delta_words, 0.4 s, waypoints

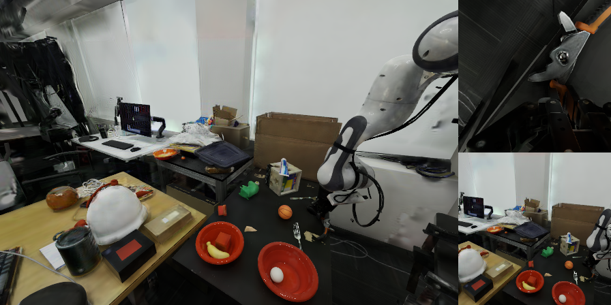R 436 547 599, 0 100 1, -99 0 -13, 14. Camera 563, 0 36 93, 100 -1 0

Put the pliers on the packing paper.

R left 1 up 21 away 3 tipaway 0 close 14
